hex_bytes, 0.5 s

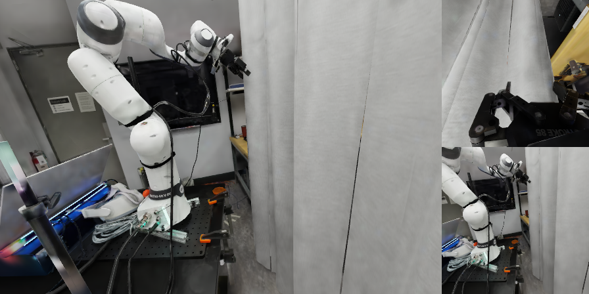R 155 -101 940, 68 72 12, -20 3 98, 87. Camera 468, -4 28 96, 99 13 0

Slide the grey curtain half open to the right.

8052FB7FE7F88097FB033
